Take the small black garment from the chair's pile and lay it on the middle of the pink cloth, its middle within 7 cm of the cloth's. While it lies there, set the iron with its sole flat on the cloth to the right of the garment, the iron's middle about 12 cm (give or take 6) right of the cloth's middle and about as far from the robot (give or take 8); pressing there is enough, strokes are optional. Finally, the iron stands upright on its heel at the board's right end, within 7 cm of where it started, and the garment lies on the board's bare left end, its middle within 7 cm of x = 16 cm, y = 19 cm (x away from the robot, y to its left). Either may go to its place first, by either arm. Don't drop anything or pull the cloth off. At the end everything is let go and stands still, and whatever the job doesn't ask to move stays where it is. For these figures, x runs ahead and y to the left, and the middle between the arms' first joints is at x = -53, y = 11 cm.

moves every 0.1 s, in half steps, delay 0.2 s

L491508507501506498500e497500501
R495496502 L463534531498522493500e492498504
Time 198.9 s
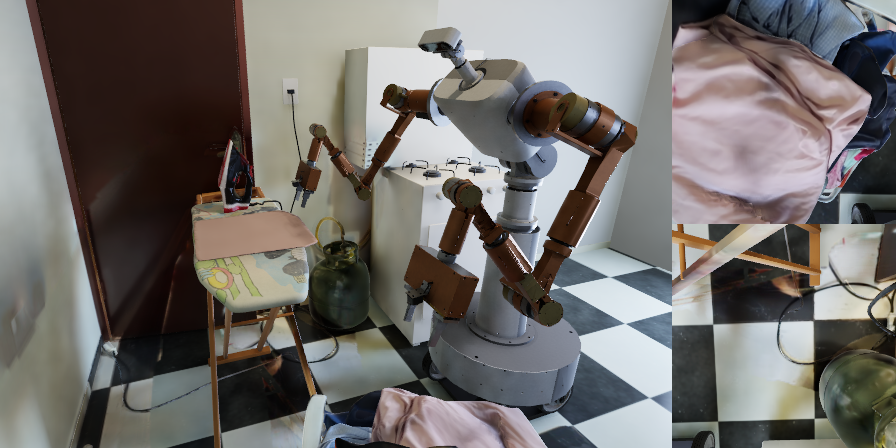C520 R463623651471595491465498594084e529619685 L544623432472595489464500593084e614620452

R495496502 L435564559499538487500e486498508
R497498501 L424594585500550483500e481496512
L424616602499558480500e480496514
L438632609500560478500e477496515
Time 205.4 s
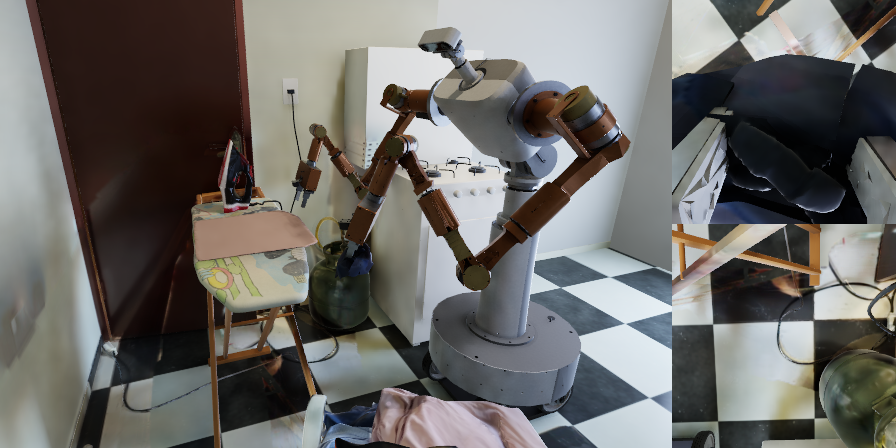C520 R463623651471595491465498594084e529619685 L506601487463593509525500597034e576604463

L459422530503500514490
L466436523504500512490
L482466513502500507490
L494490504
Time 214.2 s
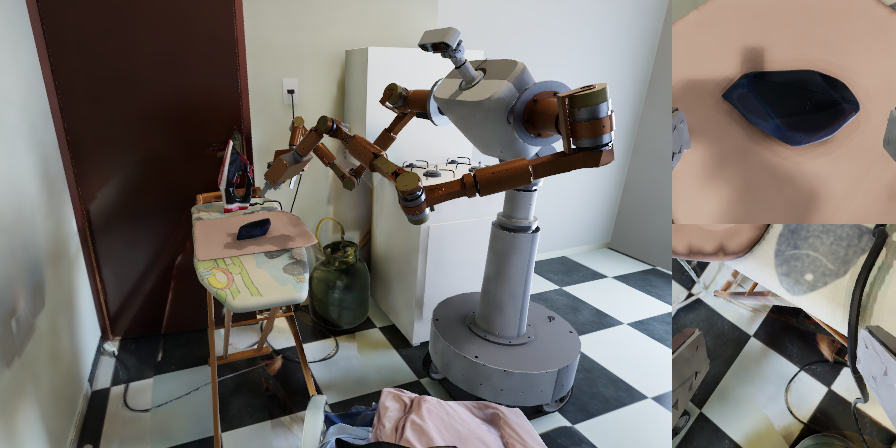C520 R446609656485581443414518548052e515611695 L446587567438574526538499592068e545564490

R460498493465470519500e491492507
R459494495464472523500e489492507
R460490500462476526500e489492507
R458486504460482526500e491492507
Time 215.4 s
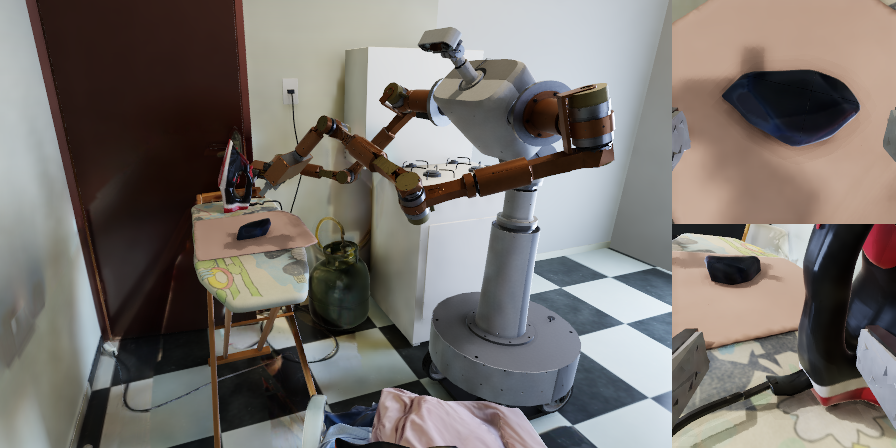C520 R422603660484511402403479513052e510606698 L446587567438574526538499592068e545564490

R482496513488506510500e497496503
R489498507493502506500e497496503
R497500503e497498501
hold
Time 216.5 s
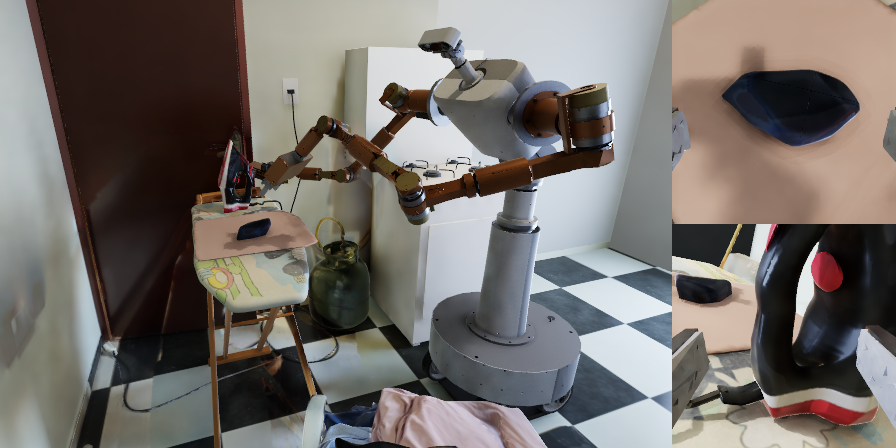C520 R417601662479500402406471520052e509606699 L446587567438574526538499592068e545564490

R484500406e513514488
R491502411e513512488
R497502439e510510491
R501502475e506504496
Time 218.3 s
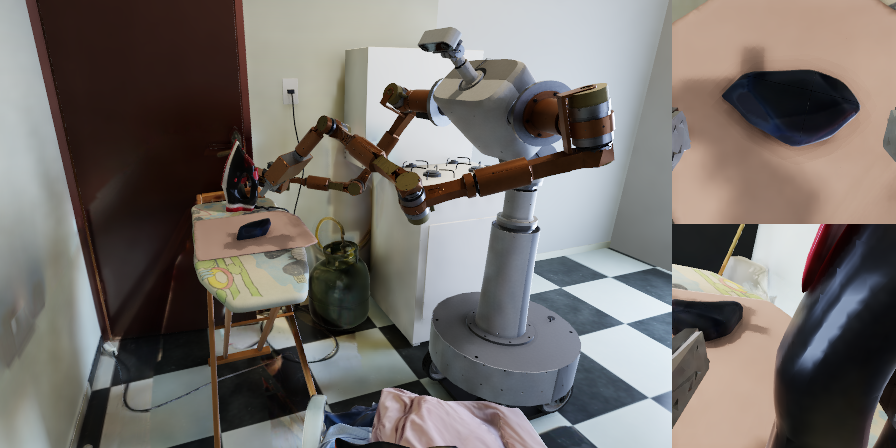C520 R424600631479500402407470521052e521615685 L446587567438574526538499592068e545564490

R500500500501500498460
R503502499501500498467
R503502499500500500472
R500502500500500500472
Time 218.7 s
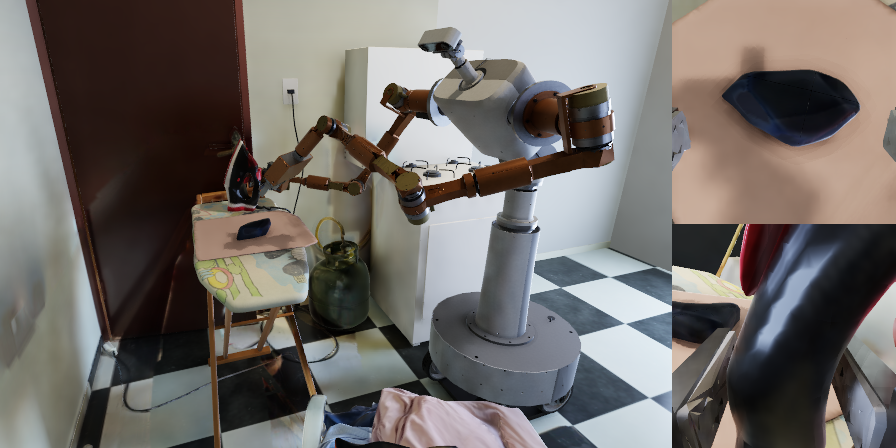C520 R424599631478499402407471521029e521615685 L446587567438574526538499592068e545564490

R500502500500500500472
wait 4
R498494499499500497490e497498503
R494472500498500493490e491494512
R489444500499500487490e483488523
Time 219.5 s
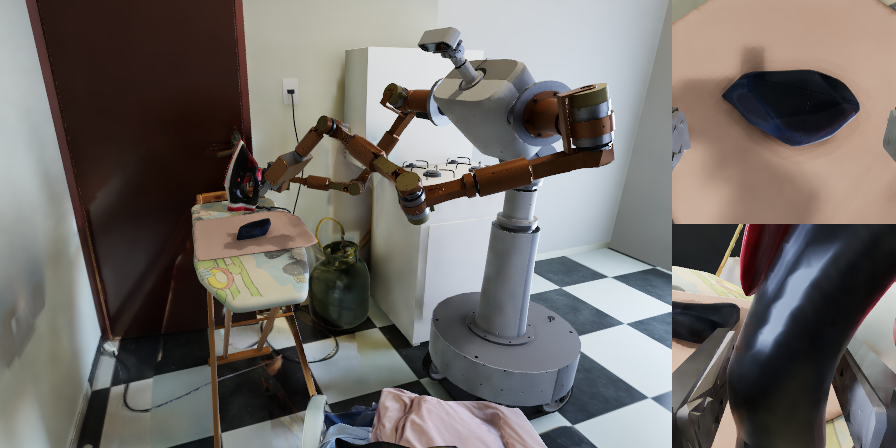C520 R424599631478499403407471522029e520615686 L446587567438574526538499592068e545564490

R487424500497500484490e477484534
R490410498497498486490e473480539
R494406498495498485490e472478541
R500416496495498485490e478480537
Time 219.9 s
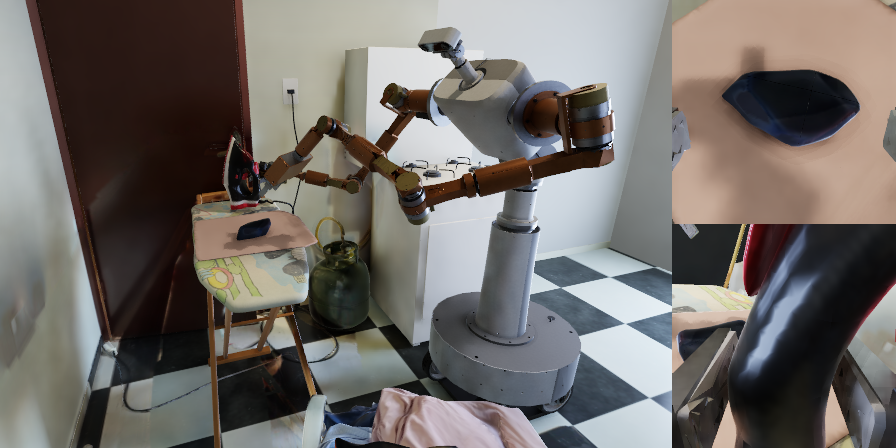C520 R423589629480502402403488519029e518613691 L446587567438574526538499592068e545564490

R504434495495498490490e482484530
R503458497498500495490e489490519
R501480498e495496507
R498492499
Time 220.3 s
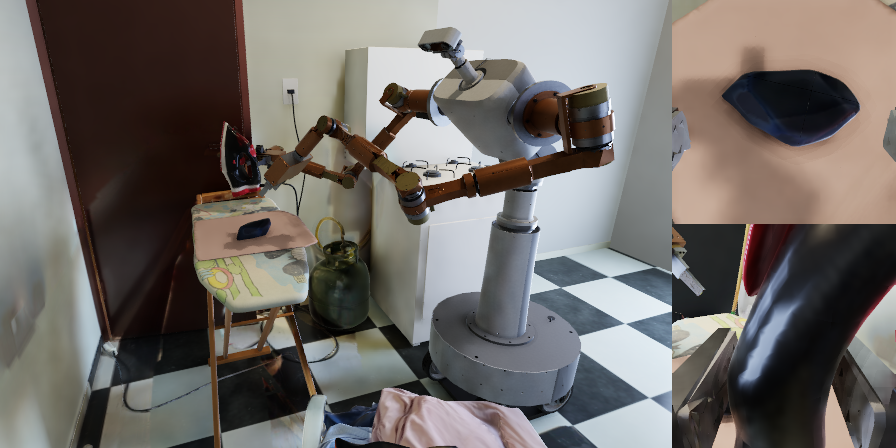C520 R424576628481502402402499519029e514610697 L446587567438574526538499592068e545564490

R497494501
R499494502
R499494502
R499494502
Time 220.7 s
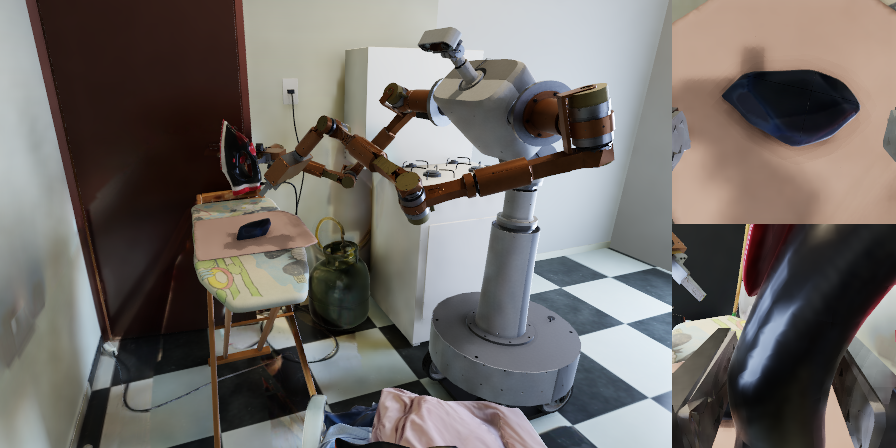C520 R424576628481502402402499519029e514609698 L446587567438574526538499592068e545564490

hold
R500498500e498500499
R500500494498498493490e500500500
R500502487496498483490e499500502
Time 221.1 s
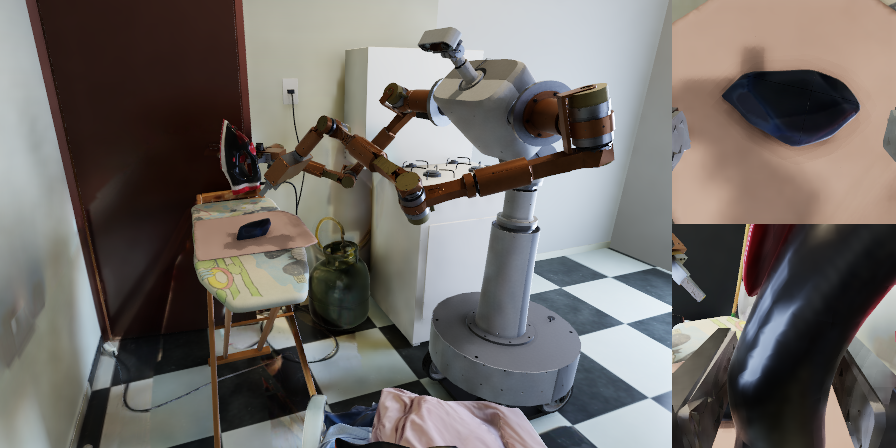C520 R424575628481501402402498519029e513609698 L446587567438574526538499592068e545564490

R502506484495498474490e501500503
R503508480493498467490e501500503
R503510475492498463490e502500505
R502512471490496458490e500500506
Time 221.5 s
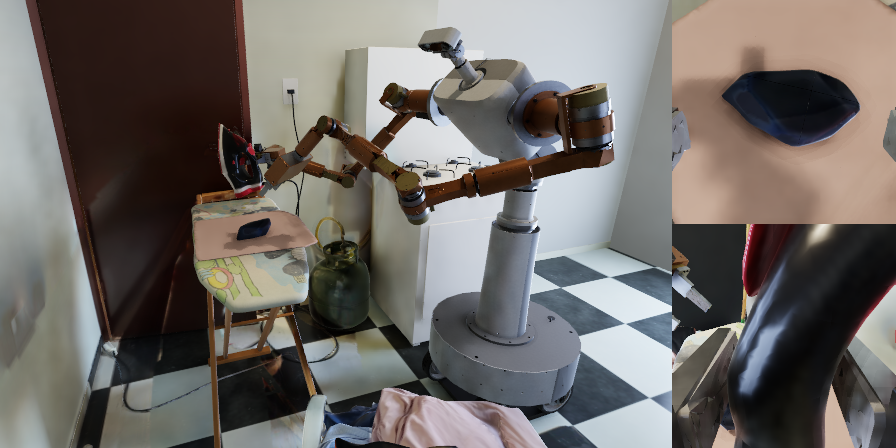C520 R424576625483501402403517517029e513609698 L446587567438574526538499592068e545564490

R503514469490496452490e500500506
R506516468490496447490e500500506
R506518468491496445490e502500507
R504522467492496441490e500500506
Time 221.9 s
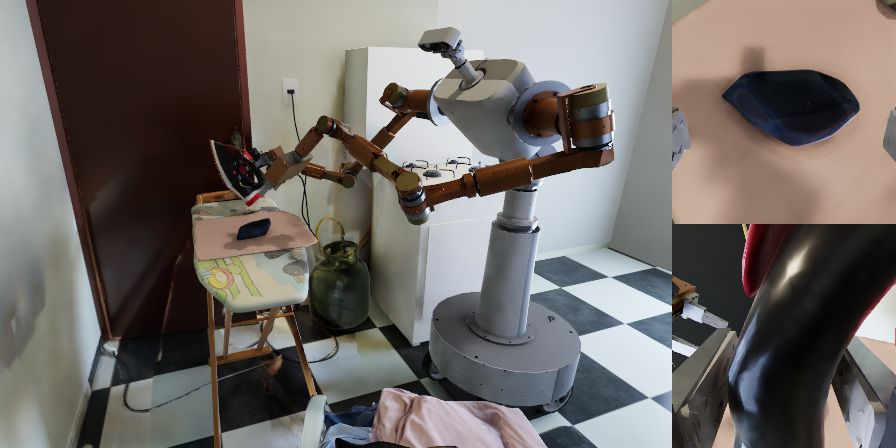C520 R424579619485500401415551513029e513609699 L446587567438574526538499592068e545564490

R504524467490498441490e502500507
R506524468490498441490e504500508
R507526471492496441490e502500507
R505526474493498444490e500498506
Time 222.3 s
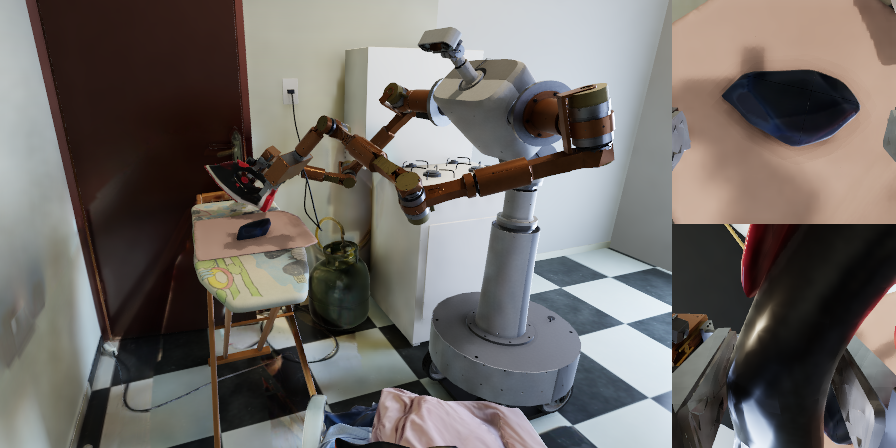C520 R425584612486499401445583507029e514609701 L446587567438574526538499592068e545564490

R503524475492498446490e502500507
R504524478493498450490e500498506
R504524482495500456490e502500507
R503520486496500460490e502500505
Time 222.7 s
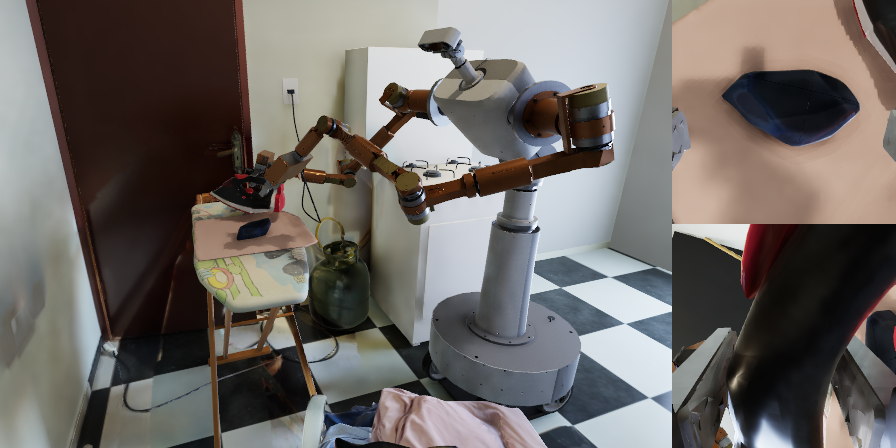C520 R426589606487500401481598502029e514609702 L446587567438574526538499592068e545564490

R502518488497500467490e500500504
R502512490498500476490e499500502
R502506494499500487490e499500502
R501502498498500493490e500500500
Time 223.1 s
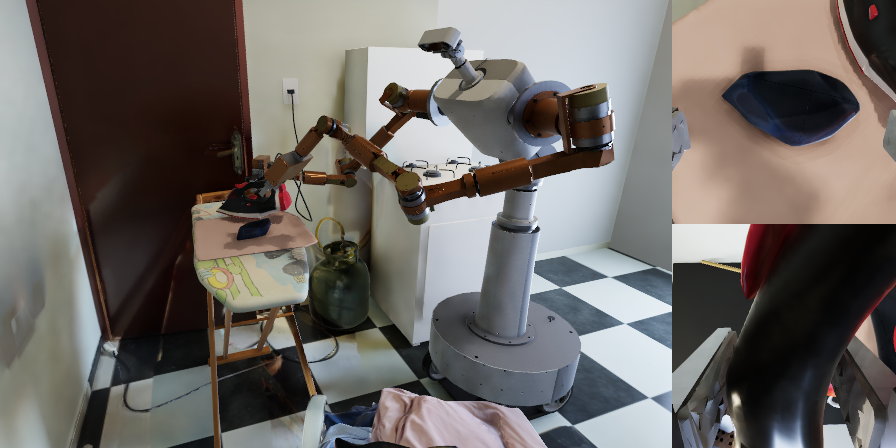C520 R426593604487501401503600501029e514609703 L446587567438574526538499592068e545564490

hold
hold
hold
hold
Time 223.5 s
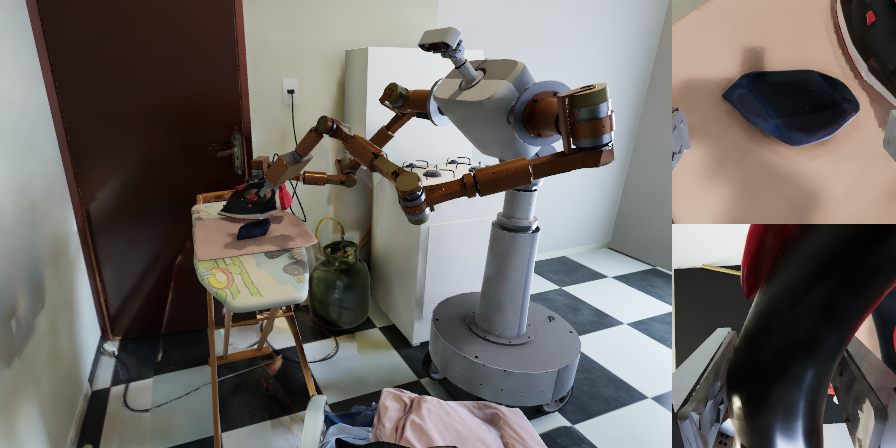C520 R426593604487501401504600501029e514609703 L446587567438574526538499592068e545564490

hold
R500514500e503502497
R500540500e507508492
R502544501e510508491
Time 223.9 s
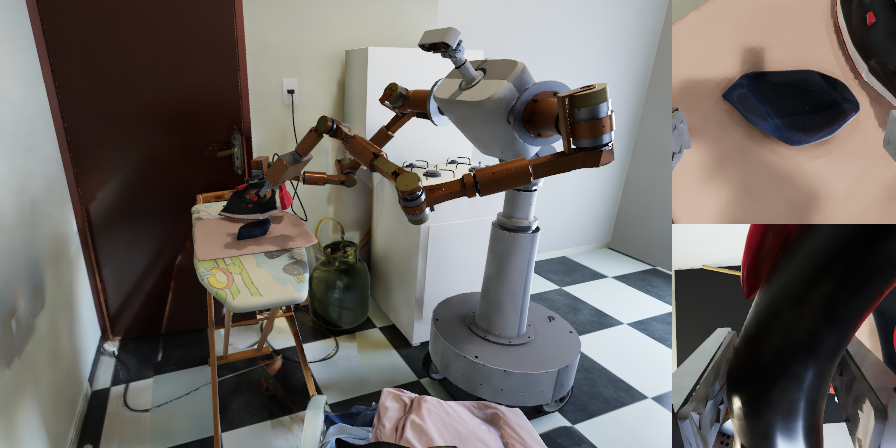C520 R426594604487501401505600500029e514609703 L446587567438574526538499592068e545564490

R502524501e504504495
R501510498
R501506498
R503504499
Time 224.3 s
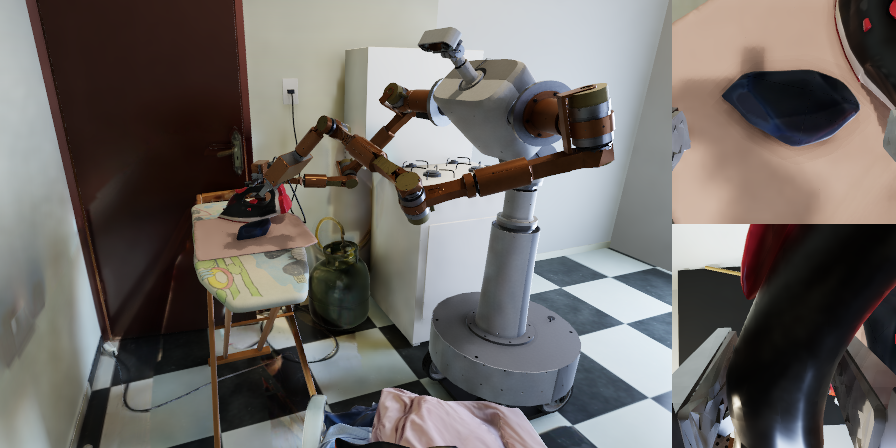C520 R426596605486499401505600498029e515610702 L446587567438574526538499592068e545564490

R503504499
R500504500
R500504500
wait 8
R502480501500500504490e498498499
R509432504502500518490e496498499
R517384511504502529490e494496498
R522360521504504536490e494496498
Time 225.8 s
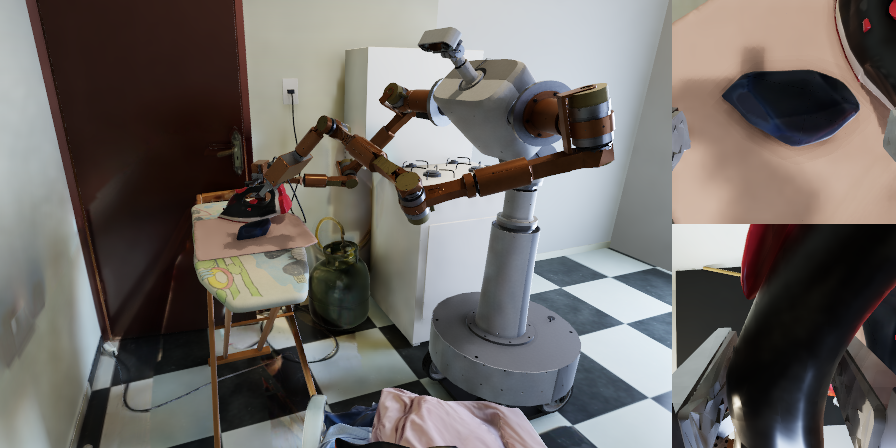C520 R428595604487502401500600502029e515610702 L446587567438574526538499592068e545564490

R519372529504508536490e494496498
R513416522502508522490e498498499
R505464510501504509490e498498499
R501492503
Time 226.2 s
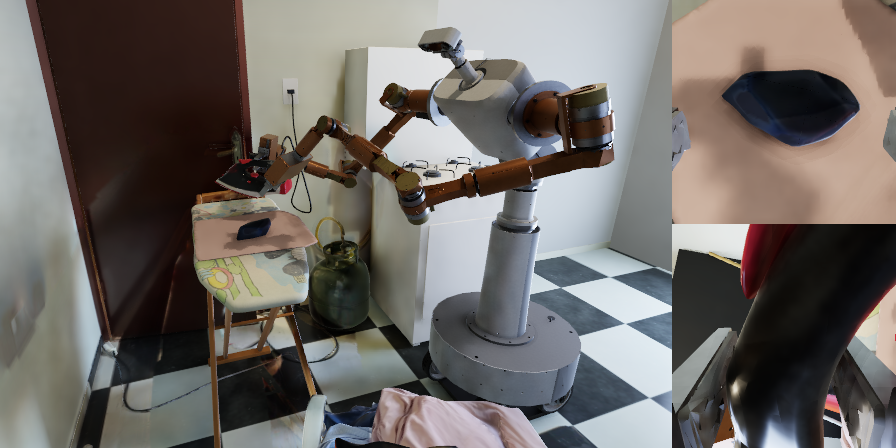C520 R431570609482501402479598505029e515609702 L446587567438574526538499592068e545564490

R500496500
R500494500
R502494501
hold
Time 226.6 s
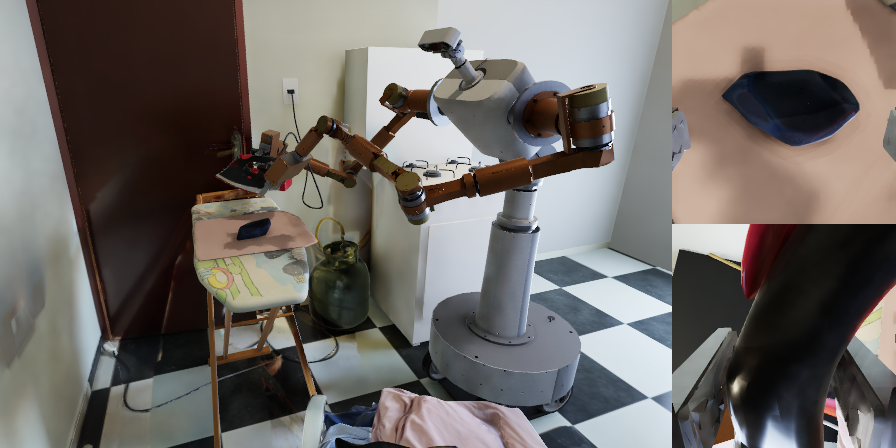C520 R431570609482502402479598506029e515609702 L446587567438574526538499592068e545564490

hold
hold
R497500501e498500499
R497502503500500504490e498500499
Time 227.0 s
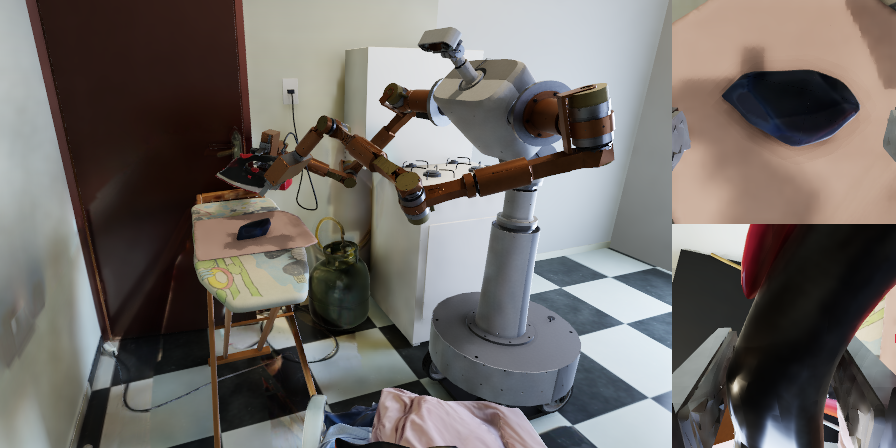C520 R431569609482501402479598505029e515609702 L446587567438574526538499592068e545564490

R493504506502500511490e498500499
R490508509503500514490e499500497
R487510512504502518490e499500497
R486512514506502524490e499500497
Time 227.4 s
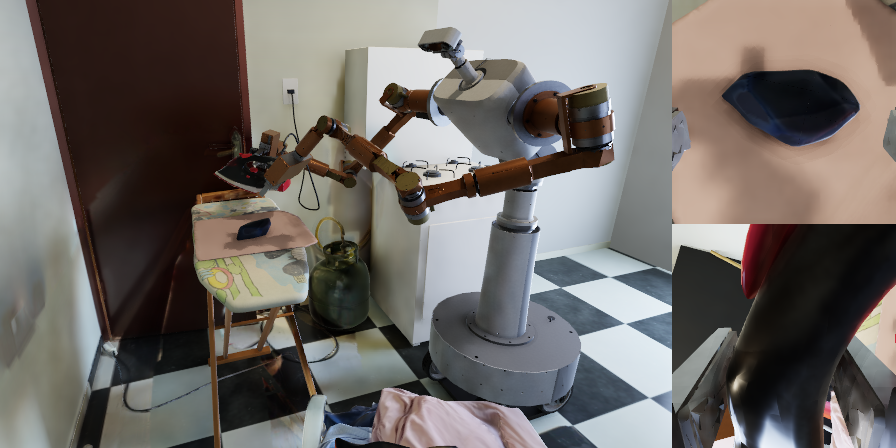C520 R430570610482501402472596506029e514609701 L446587567438574526538499592068e545564490

R484514515507502526490e497500497
R482516519507502528490e497498497
R482518521508500531490e497498497
R480520520509500533490e495498496
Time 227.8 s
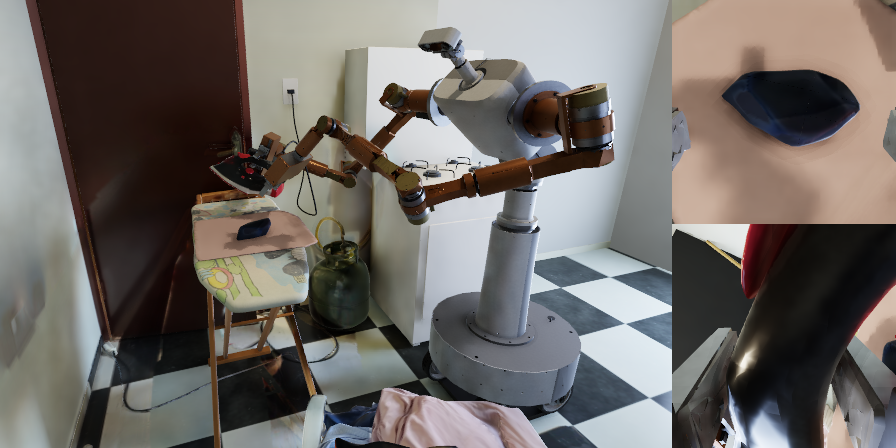C520 R426573613480502402454588511029e514609701 L446587567438574526538499592068e545564490

R479520522510502536490e498500495
R480520525509502538490e498500495
R482522525509500540490e497500497
R482524525511500540490e497498497
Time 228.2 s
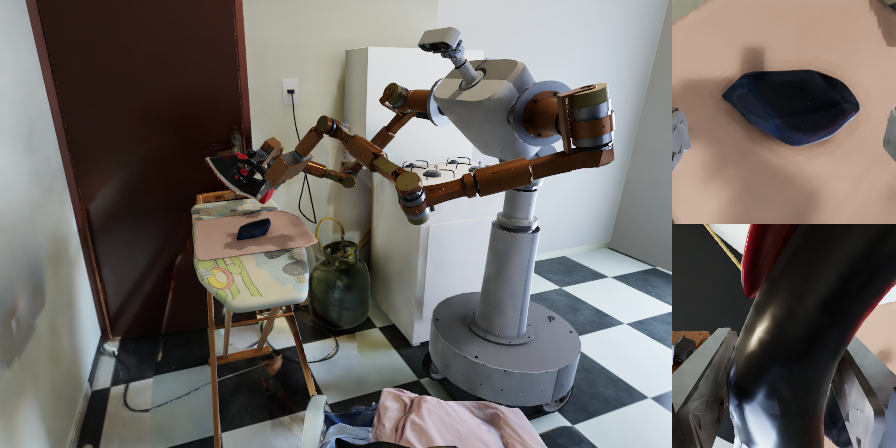C520 R422577618479503402433572517029e514609700 L446587567438574526538499592068e545564490

R483524523510500542490e497498497
R485524524510500542490e498498495
R487524523509498540490e498498495
R487522523509498540490e495498496
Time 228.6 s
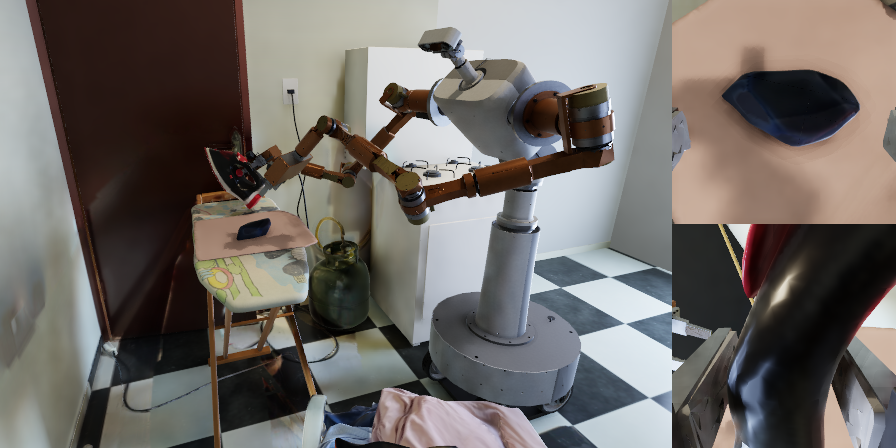C520 R419582623479503402414547520029e513609699 L446587567438574526538499592068e545564490

R488522521509500540490e498500495
R490522522509500540490e498500495
R492522521507498539490e497498497
R493520519508498537490e497498497
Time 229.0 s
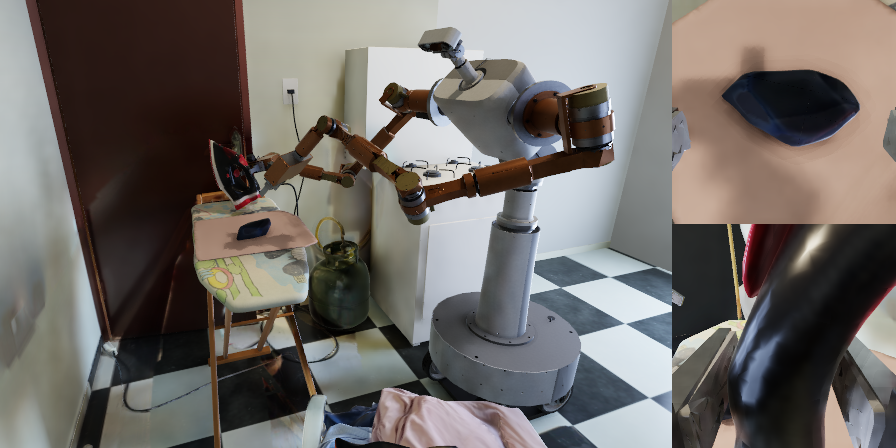C520 R417587628479503402404519522029e512609698 L446587567438574526538499592068e545564490

R494518515507498533490e497500497
R497516514506500530490e499500497
R498514512505500527490e501500498
R498514510505498526490e497498497
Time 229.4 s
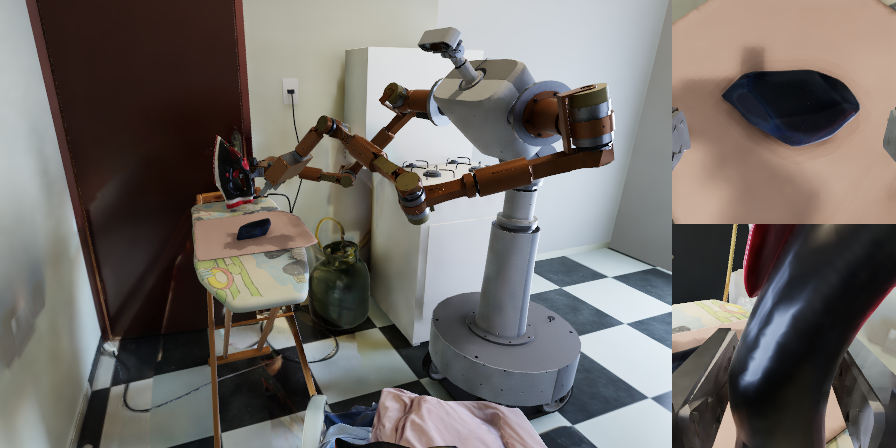C520 R415590631479502402402495521029e512608698 L446587567438574526538499592068e545564490

R498512510504498523490e497498497
R499508508502500518490e498500499
R500506504501500513490e500500500
R501504503501498509490e498498499
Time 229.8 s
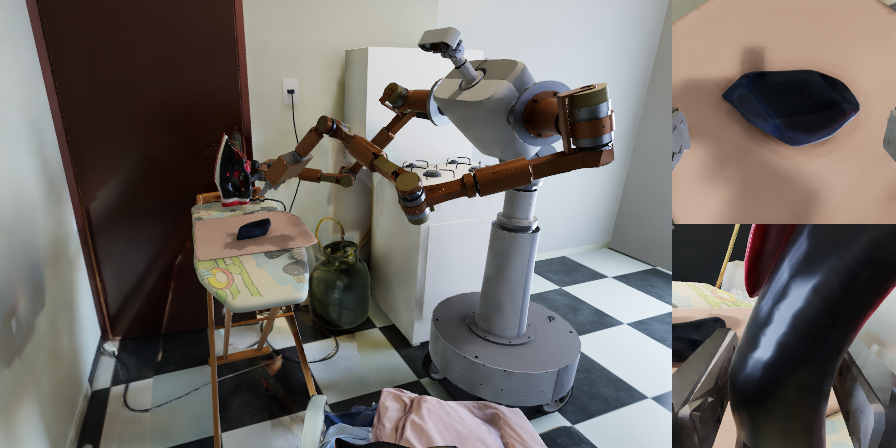C520 R415593633479501402404479520029e512608697 L446587567438574526538499592068e545564490

Re498498499
hold
hold
hold
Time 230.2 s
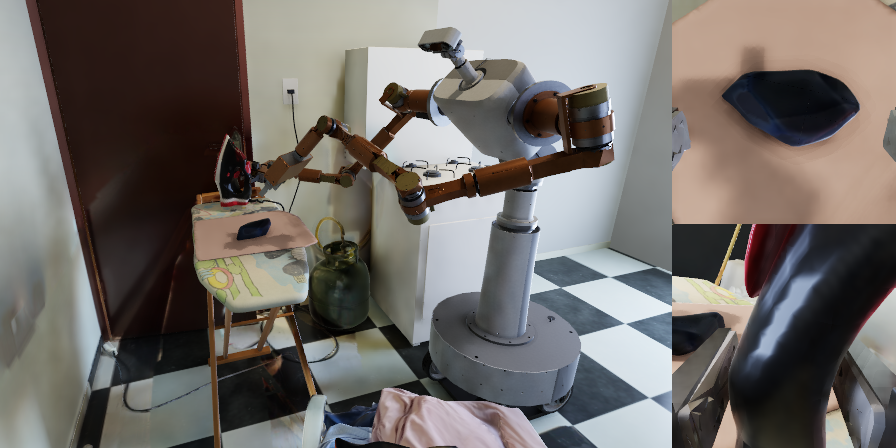C520 R415594634480501402405477519029e512608697 L446587567438574526538499592068e545564490

hold
hold
R498516499e503502499
R498550499e508506496
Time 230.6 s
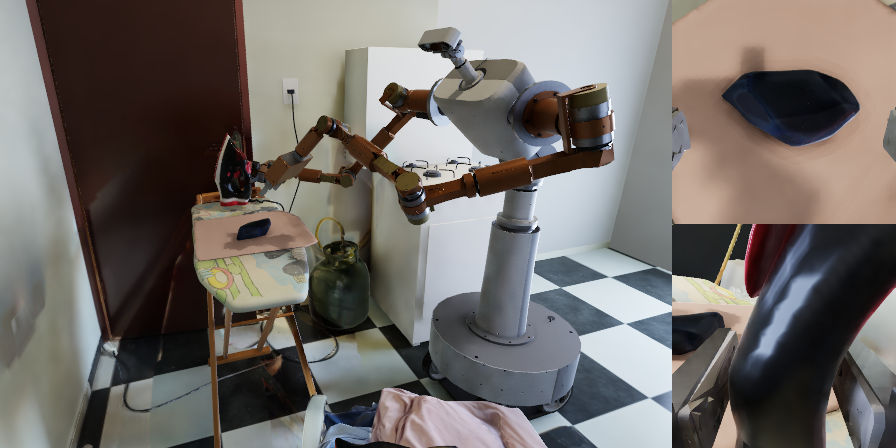C520 R415594634480501402405476519029e512609697 L446587567438574526538499592068e545564490

R500560500e510508495
R502534501e507504498
R501510498
R501506498
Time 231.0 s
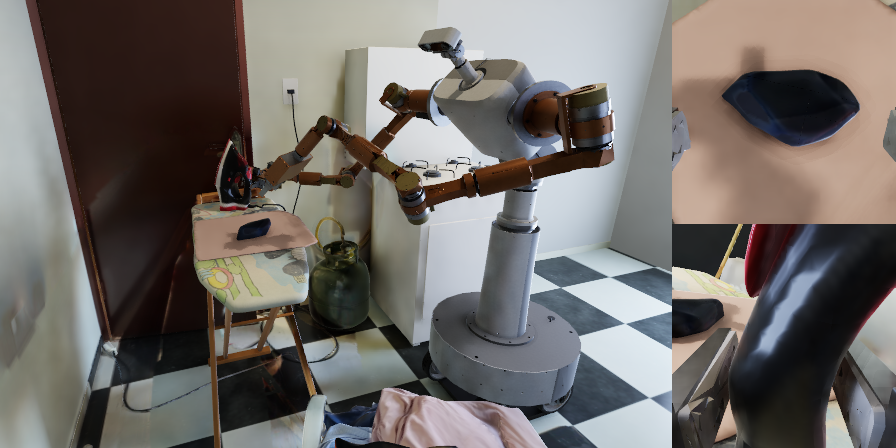C520 R415599634480499402406472520029e512609697 L446587567438574526538499592068e545564490

R500506500
R500506500
R501506498
R501504498
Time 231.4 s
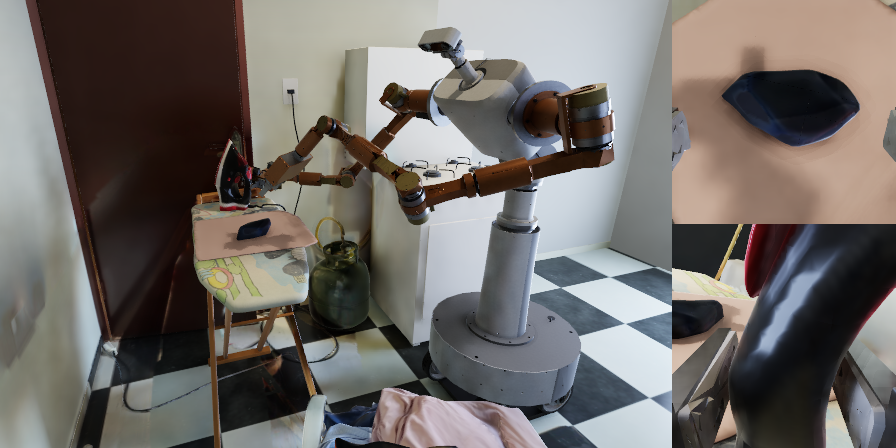C520 R415599634480499402406473520029e512609697 L446587567438574526538499592068e545564490

R500504500
hold
hold
R500502500501500498521
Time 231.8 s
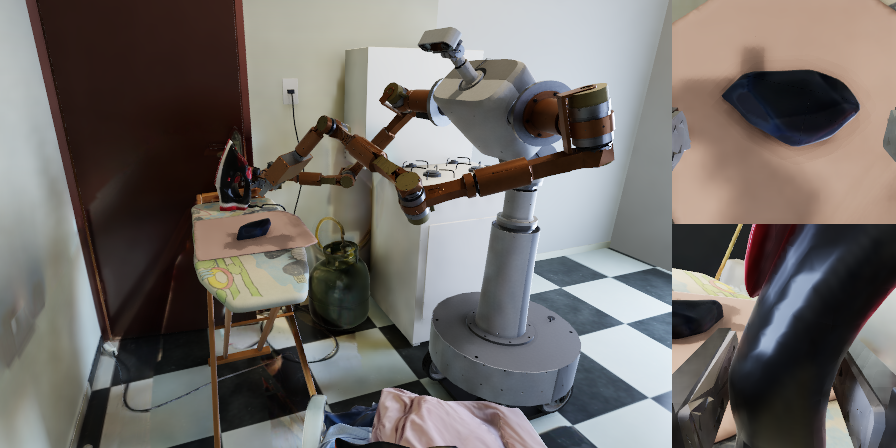C520 R415599634480499402406473520029e512609697 L446587567438574526538499592068e545564490

R500502500501500498521
R500502500501502498514
hold
hold
hold
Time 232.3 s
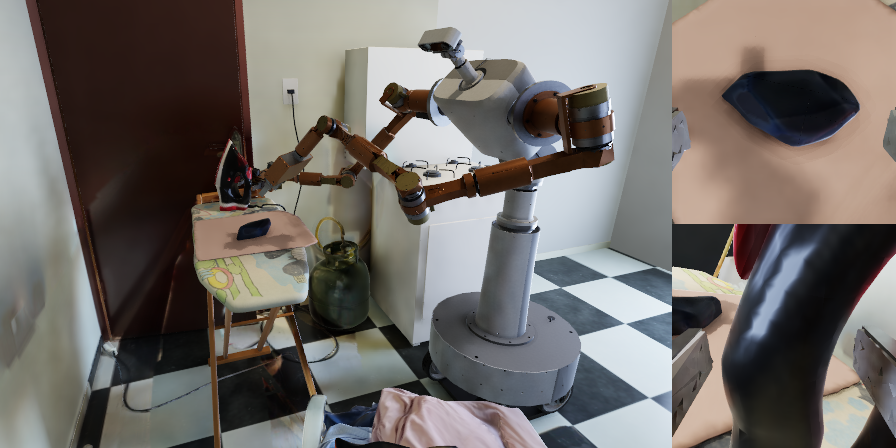C520 R414600634479500402405474520050e513609697 L446587567438574526538499592068e545564490

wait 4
R504500523e500498504
R514498578e504496518
R525498616e507494528
R523498598e506494524
R511500545e502496511
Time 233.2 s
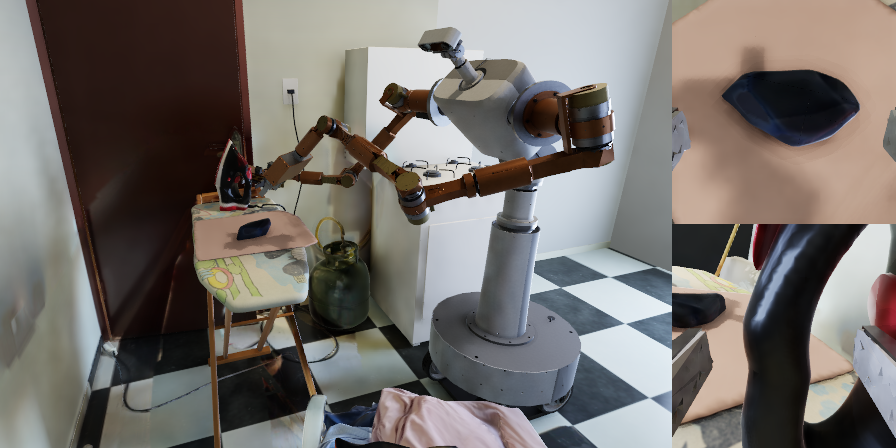C520 R417599648479500402405475521050e513609699 L446587567438574526538499592068e545564490

R503500510
hold
hold
hold
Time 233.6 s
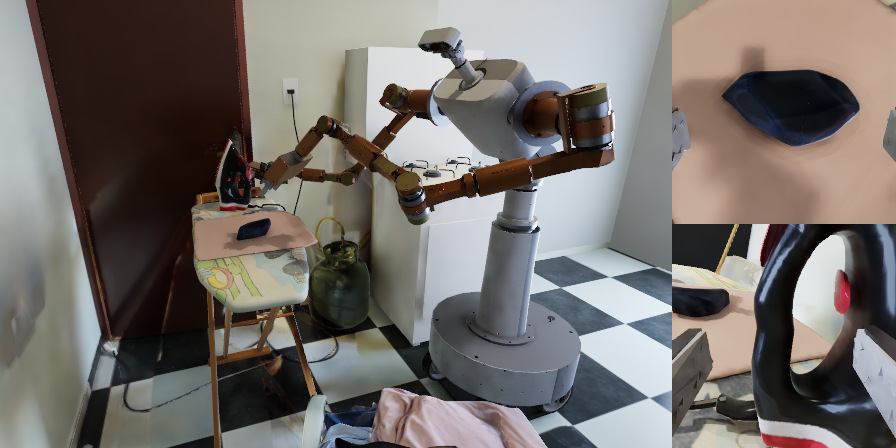C520 R418599655478500402406475521050e514608702 L446587567438574526538499592068e545564491

L496510505e500498506
L484536520501502498500e502498518
L470568536e504500536
L462592544504502500500e510502548
L457602541505502504500e512506554
L455600530502500507500e515504557
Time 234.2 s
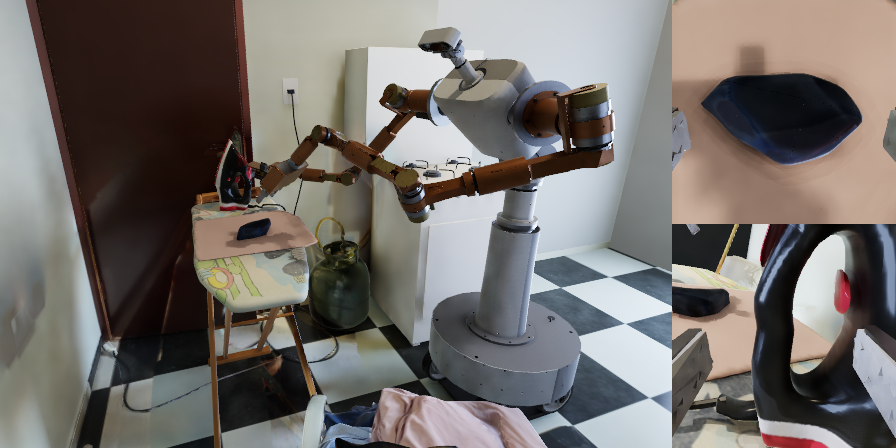C520 R418599655478500402406475521050e514608702 L440599573439574528539497592068e546564497

L455586517501498509500e516502559
L459566506503498510500e515502551
L470546500503498510500e514502537
L482524497500498506500e509502522
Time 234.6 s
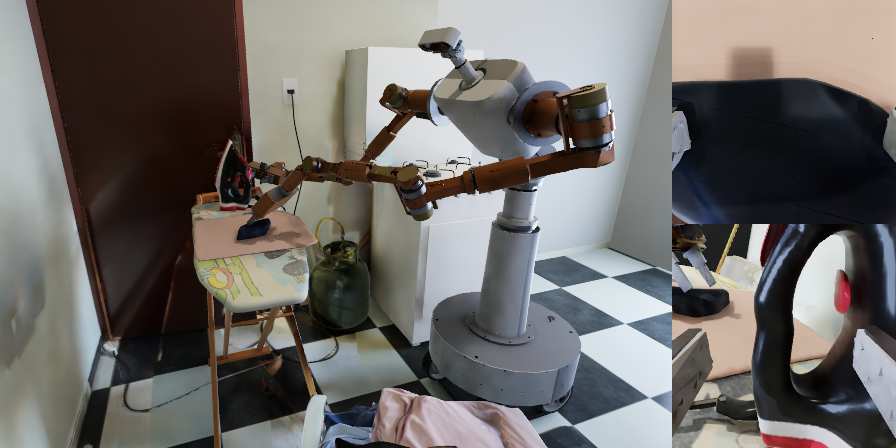C520 R418599655478500402406475521050e514608702 L431618577434569529539498592068e549564507

L494510500e503500510
hold
hold
hold
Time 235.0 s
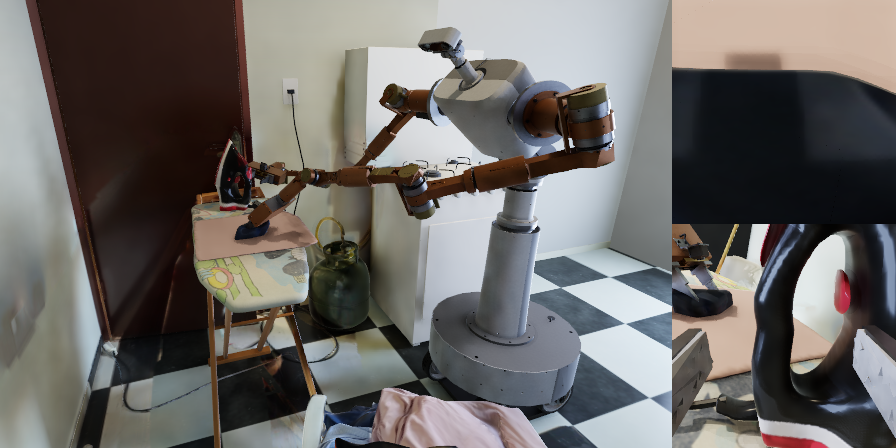C520 R418599655478500402406475521050e514608702 L429621577432567529538499592068e550564511

hold
hold
L500498500500500500460
L501500498500500500460
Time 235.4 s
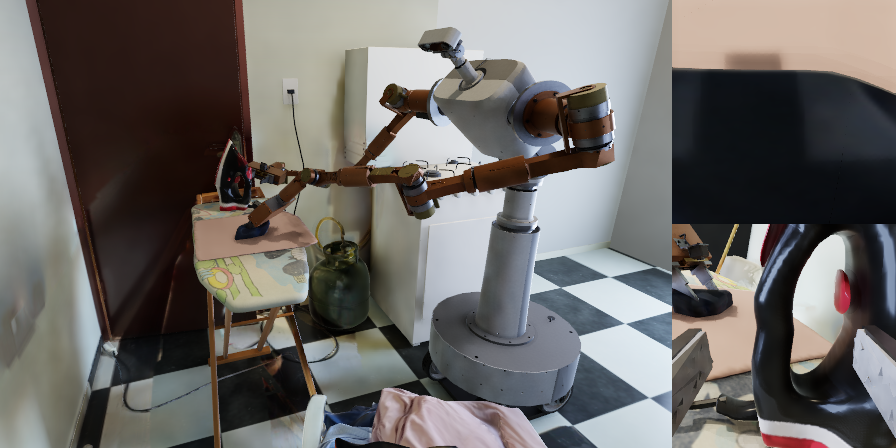C520 R418599655478500402406475521050e514608702 L429621577432567529538499592068e550564511

L500500500500500500460
L501504498500500500466
L503504499500500500467
L503504499500500500467
